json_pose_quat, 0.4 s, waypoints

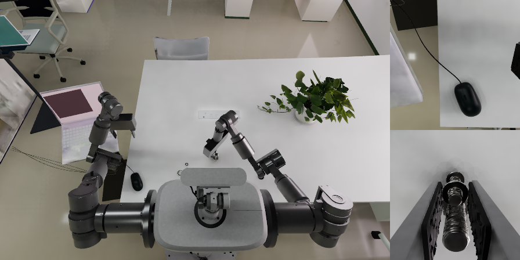R 443 -67 60, 2 5 -100, 76 -65 -1, 18. L 474 429 209, 0 1 -100, 3 -100 -1, 94. Camera -126 45 1249, 52 0 -85, 0 -100 0
{"right": {"position": [0.443, -0.067, 0.060], "rotation": [0.016, -0.909, -0.417, -0.020], "gripper": 0.018}, "left": {"position": [0.474, 0.429, 0.209], "rotation": [0.003, -1.000, -0.016, 0.002], "gripper": 0.094}}

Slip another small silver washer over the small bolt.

{"right": {"position": [0.443, -0.067, 0.038], "rotation": [0.028, -0.910, -0.413, -0.023], "gripper": 0.000}}
